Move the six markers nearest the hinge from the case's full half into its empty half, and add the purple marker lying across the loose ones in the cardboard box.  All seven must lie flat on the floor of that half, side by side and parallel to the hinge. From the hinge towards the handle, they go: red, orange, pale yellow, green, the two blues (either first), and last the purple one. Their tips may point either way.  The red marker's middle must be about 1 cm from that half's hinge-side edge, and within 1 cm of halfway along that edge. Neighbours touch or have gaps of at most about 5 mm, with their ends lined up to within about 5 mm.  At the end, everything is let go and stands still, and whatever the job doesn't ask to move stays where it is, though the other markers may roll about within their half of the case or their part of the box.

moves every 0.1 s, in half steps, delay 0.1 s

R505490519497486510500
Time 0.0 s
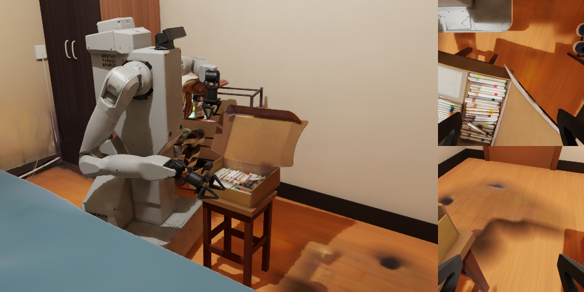C520 R500689627588538471469501405089e351677683 L486645767496600497534504594089e463597873

R511482541494472519500
R516470550490466521500
R520468548490466519500
R519476553490466521500
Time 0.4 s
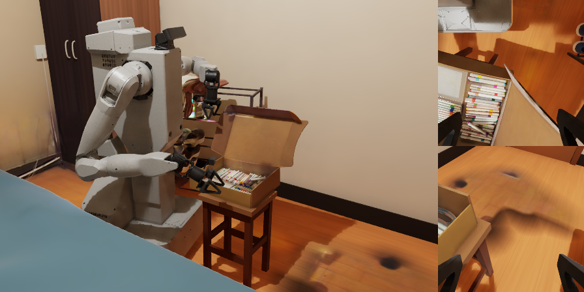C520 R501686635586548485486495401089e351677672 L486645767496600497534504594089e463597873

R520480555491468522500
R522480554490468521500
R522482556490466519500
R522492554490464514500
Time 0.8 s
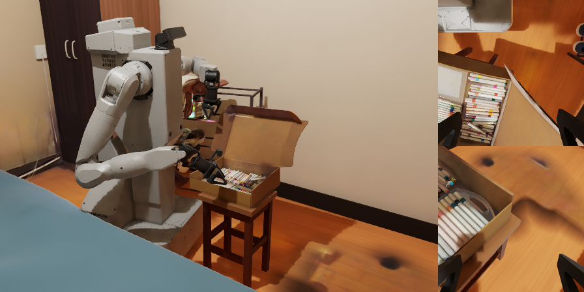C520 R505683648579561503511490401089e357678653 L486645767496600497534504594089e463597873

R515494529494482513500
R514498527493484515500e581384213
R514508544490474525500e623352187
R515516565487462535500e674326182
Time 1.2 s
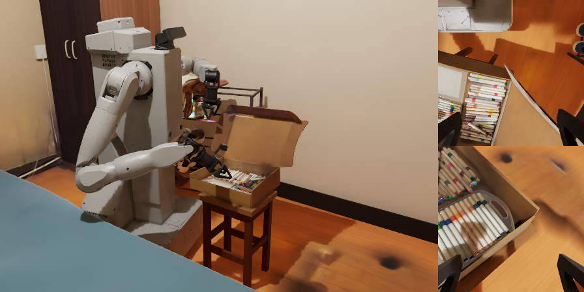C520 R508680656576564513526489404089e364674633 L486645767496600497534504594089e463597873

R517522564481454541500e715304190
R515534565475448547500e746282204
R511554571473442554500e775262221
R507568572469436562500e799244240
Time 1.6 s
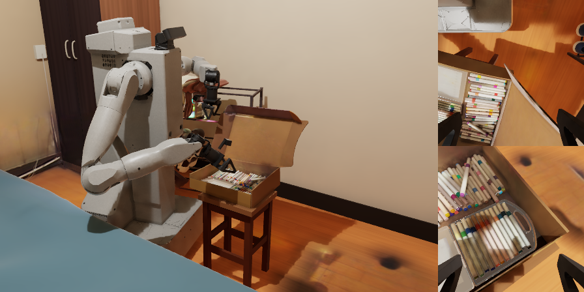C520 R512678667572566523538490408089e375667615 L486645767496600497534504594089e463597873

R501570549466444559500e783244259
R499582543464440564500e794234278
R497592533460438566500e801222293
R496598525458438566500e802220312
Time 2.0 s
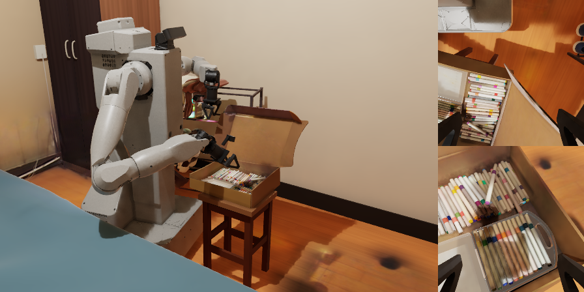C520 R514677679566568532550492414089e388662605 L486645767496600497534504594089e463597873

R494598506457444564500e786222326
R494600496455446563500e780222341
R494602483454448561500e771222355
R494600472453450559500e760226367
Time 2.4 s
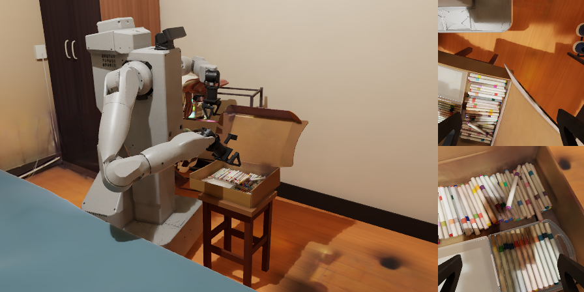C520 R515679687557572539561495421089e401656599 L486645767496600497534504594089e463597873

R495600462453454558500e749232382
R496598453454456555500e738240394
R498594448454458555500e726248407
R500592441455460552500e714260420
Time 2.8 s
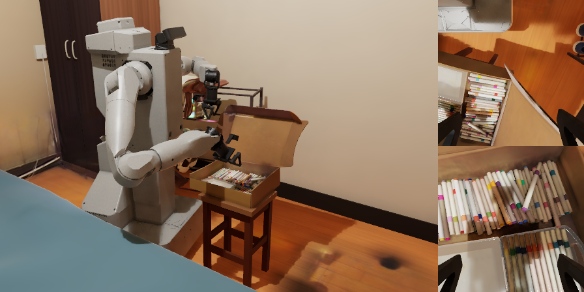C520 R515682693548577542569496428089e413649594 L486645767496600497534504594089e463597873

R501584434458466547500e693274428
R503574427460472542500e670290436
R506566423462476537500e648308444
R507556421465482532500e627328452
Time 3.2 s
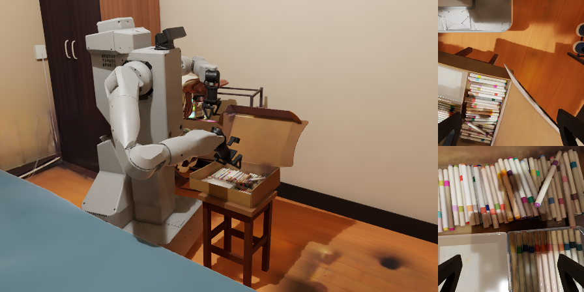C520 R514687695538583542576498435089e423640590 L486645767496600497534504594089e463597873

R510548422470486528500e606348459
R511538426472490523500e588368466
R512526434476492517500e571392474
R514518446481496513500e553414481
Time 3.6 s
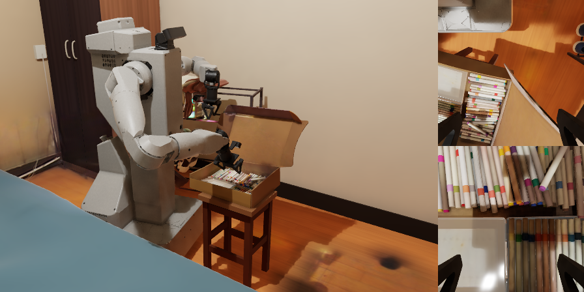C520 R513692691528589537579500439089e432629586 L486645767496600497534504594089e463597873

R517508458488498507500e538438486
R516498475492498503500e523464494
R514494491
R504500501
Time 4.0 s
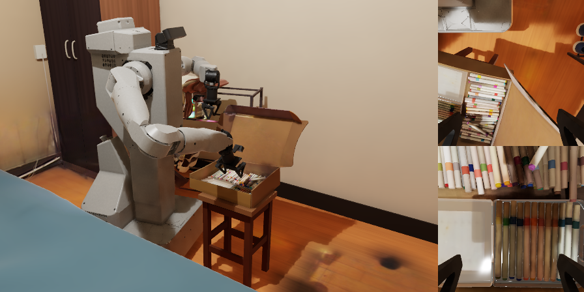C520 R515693685524592532580500440089e438619584 L486645767496600497534504594089e463597873

R499506503
R498506501
R498506501
hold
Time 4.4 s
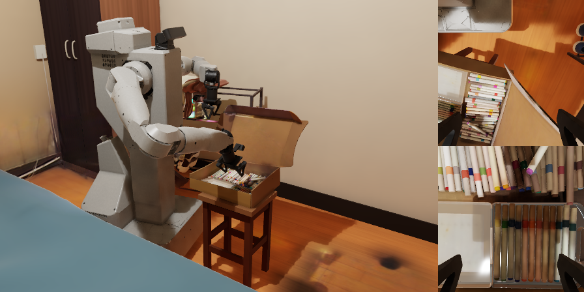C520 R515693685524592532580500440089e438619584 L486645767496600497534504594089e463597873

hold
hold
hold
R509528495500500500460
R517548489500500500460
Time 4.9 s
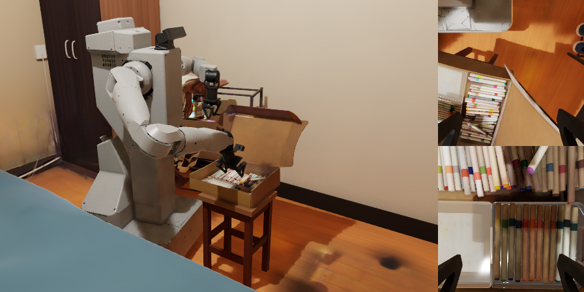C520 R516693685524592532580500441082e438620584 L486645767496600497534504594089e463597873

R521556486500500500460
R512532493500500500460
R510522498499500498462e496520508
R506524500501500497478e493524509
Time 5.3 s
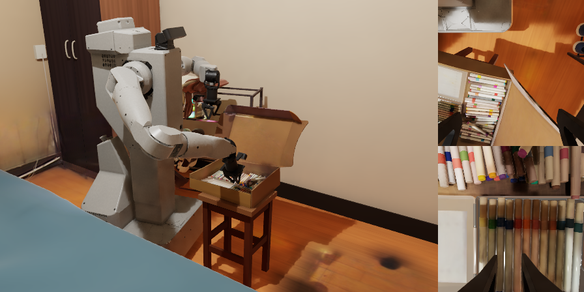C520 R519702682523592531580500441012e439622586 L486645767496600497534504594089e463597873

R501530502
R501520497
R504512499
R504510501
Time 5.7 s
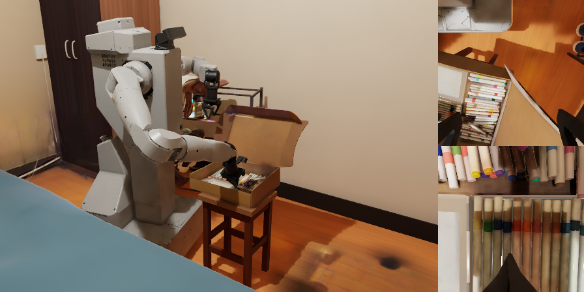C520 R519707682523592532580500440000e438625587 L486645767496600497534504594089e463597873

R504514501e494518506
R503510501e491518505
R497514503
R498514501
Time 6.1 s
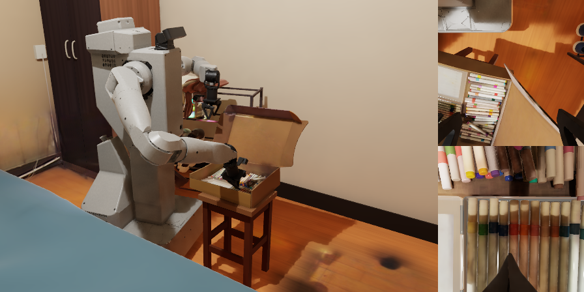C520 R520709682524592532580500441000e438627588 L486645767496600497534504594089e463597873

R502510499
R503504501
hold
hold
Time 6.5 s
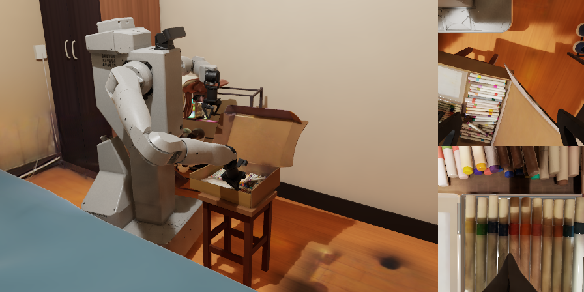C520 R520711682524592532580500440000e438628588 L486645767496600497534504594089e463597873

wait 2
R500506500
R500512500
R498516501
R498512501
R498510501
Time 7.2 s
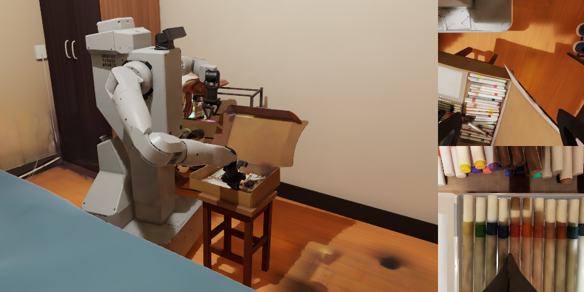C520 R520713682524592532580500440000e438629588 L486645767496600497534504594089e463597873

R500510500e491518505
R496512501e490520508
R490520502
R494516500
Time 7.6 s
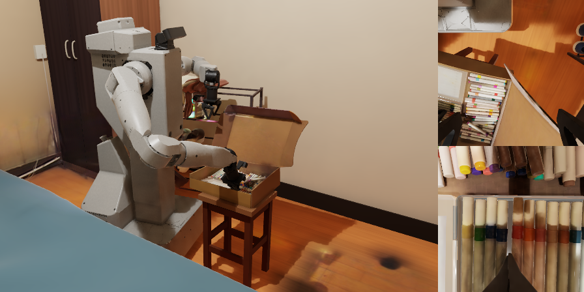C520 R520714683524591532581500441000e437631589 L486645767496600497534504594089e463597873

R498510501
R500510500
R498514501
R498516501
R500500500
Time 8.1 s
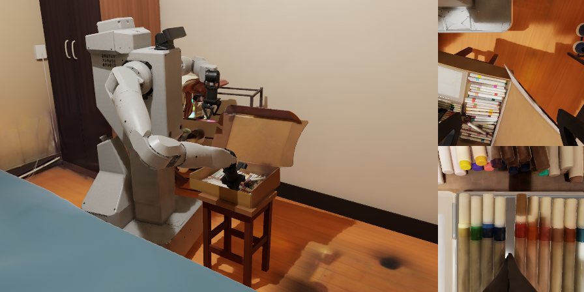C520 R519715683524592532581500441000e436631589 L486645767496600497534504594089e463597873

R500500500
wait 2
R502496499500500500514
R503490497501500502507
R505476496501500502505
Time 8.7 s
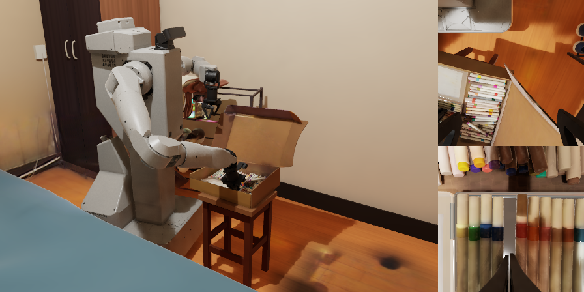C520 R520715683524592532580499441005e437631590 L486645767496600497534504594089e463597873

R505466496
R509478495
R514492493
R510500492
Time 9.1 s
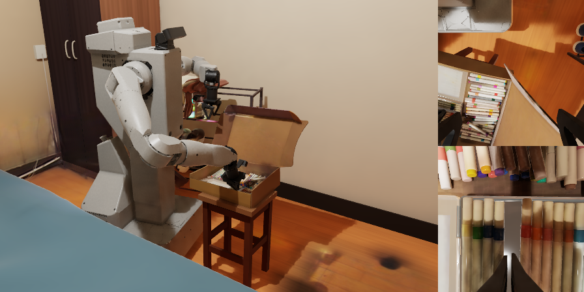C520 R520712683523592533581501441004e437630589 L486645767496600497534504594089e463597873

R506498498
hold
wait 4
R505500496500500500509
R511502494500500500509
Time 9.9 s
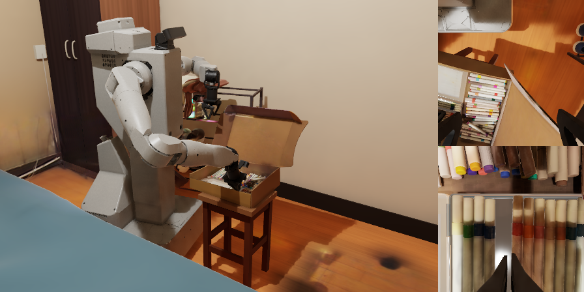C520 R521712682523592532581501441005e437630589 L486645767496600497534504594089e463597873

R509506495500500500506
R508510493
R501512502
R494514506
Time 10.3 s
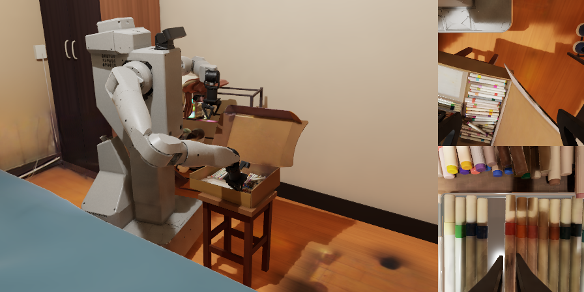C520 R522713681523592532580501440012e438630589 L486645767496600497534504594089e463597873

R495510504
R492508503
R491506503
R489508504e491514503
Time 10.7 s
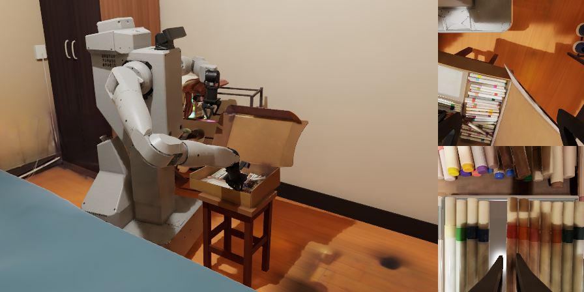C520 R522713682524592532580500441012e438630589 L486645767496600497534504594089e463597873

R489508504e489514504
R488512502
R494514500
R494512500
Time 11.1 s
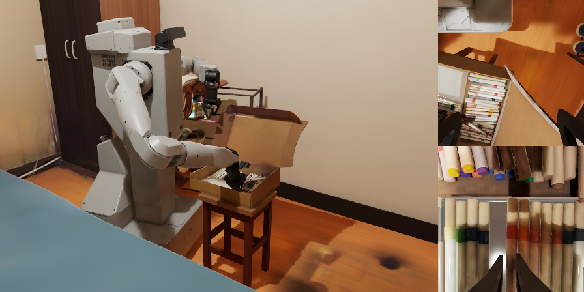C520 R522713682525591532580499441012e437632590 L486645767496600497534504594089e463597873

R491512499
R493510498
R497504499
hold
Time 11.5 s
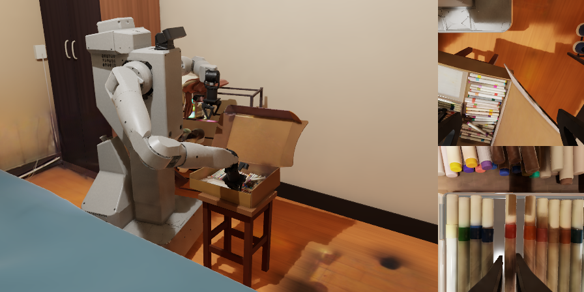C520 R521715682524592532581500441012e437632590 L486645767496600497534504594089e463597873

hold
R500502500500500500488
R500502500500500500488
R502502499500500500491
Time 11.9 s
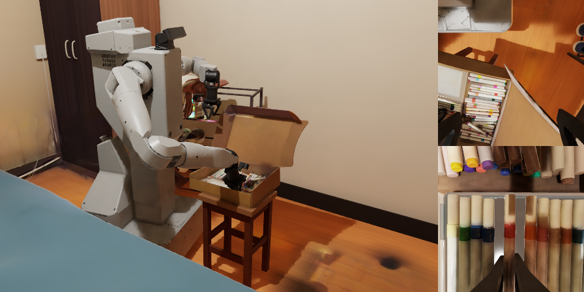C520 R521715682523592532581500441010e437632590 L486645767496600497534504594089e463597873

R500502500500500500491
R502502499499500498491
R502490495
R504478492
R502468495
R501462497
R476468517
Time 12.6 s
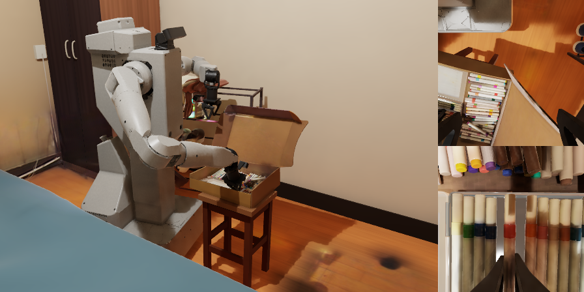C520 R520713682523592532581500441010e436631589 L486645767496600497534504594089e463597873

R454476536
R442486545
R440506541
R451512530
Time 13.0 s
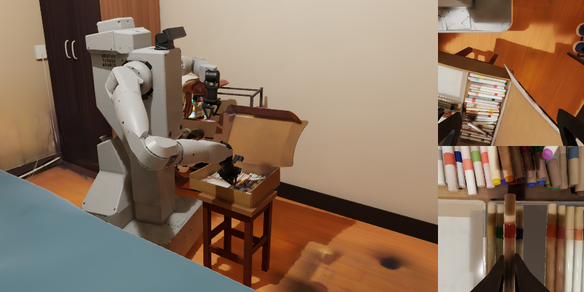C520 R514708688524591532581499441010e434633589 L486645767496600497534504594089e463597873

R462512524
R469510520e501500502
R475504518e506496500
R484498514
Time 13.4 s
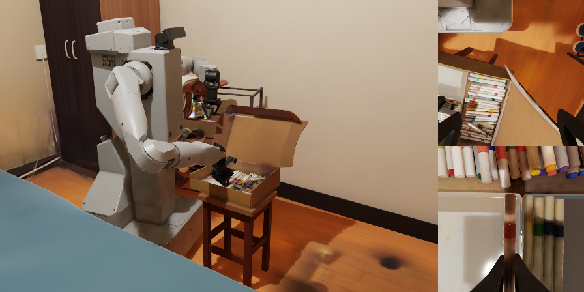C520 R505712692523592532581501441010e431636590 L486645767496600497534504594089e463597873

R500498506
R499508503
R501510504
R501508502
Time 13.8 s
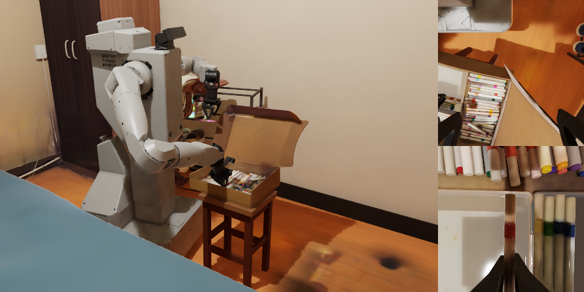C520 R505712693524592532580500441010e432635590 L486645767496600497534504594089e463597873

R499510503
R499510503e507498502
R501506502e507496502
hold
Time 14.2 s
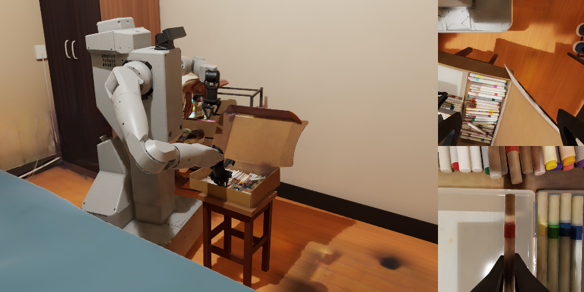C520 R505715693524592532581500441010e432636590 L486645767496600497534504594089e463597873

hold
hold
R503498497500500500514
R507494495
R507478495
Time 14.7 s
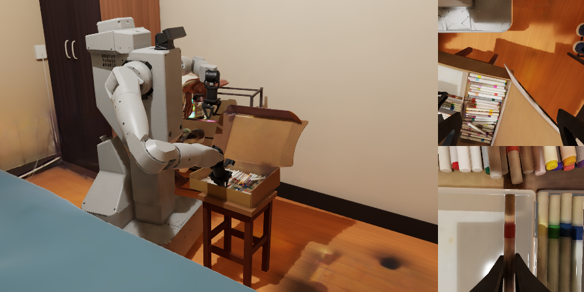C520 R505715693524592532581500441016e432635590 L486645767496600497534504594089e463597873

R505462496500500500493
R524464483500500500491
R551470464500500500495
R548482463
